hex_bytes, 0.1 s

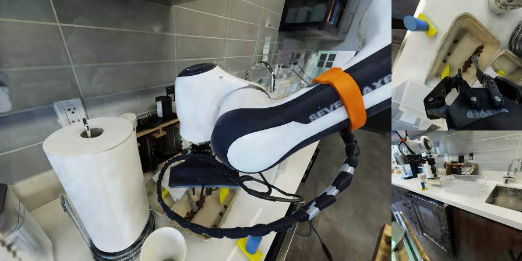R 25 373 325, 7 99 12, -100 6 5, 43. Camera 635, 1 47 88, 100 -2 0

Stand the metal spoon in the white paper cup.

84B86780F79E7AD724841
